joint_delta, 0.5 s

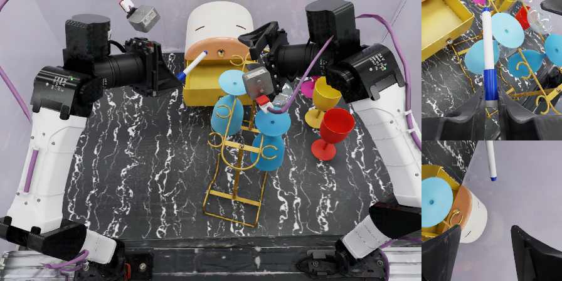R joints 30 91 121 -59 -36 -95, 323 -38 444, 34 85 -40, 34 29 90, 60. L joints -19 83 113 -60 32 -7, 291 109 409, 52 -74 -43, -65 -67 37, 14. Camera -173 23 951, 51 2 -86, -1 -100 -3

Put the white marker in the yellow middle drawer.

R400427444444456624499 L531632545492535714486
